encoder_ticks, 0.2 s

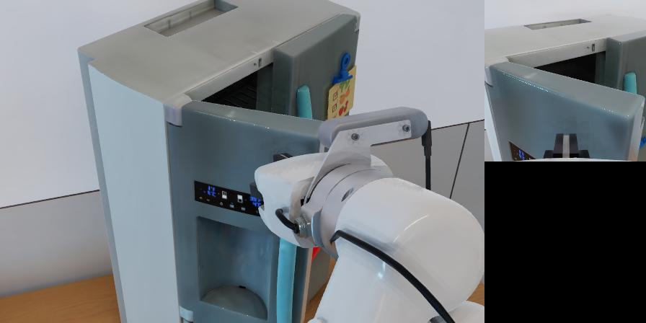R joints 6 -57 -21 41 -3 31 -16, 380 -130 550, 91 1 -41, 0 -100 0, 0. Camera -118 62 952, 77 -23 -59, -28 -96 0
2114,1403,1804,2510,2018,2396,1863,0

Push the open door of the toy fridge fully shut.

2150,1451,1760,2548,2021,2386,1826,0
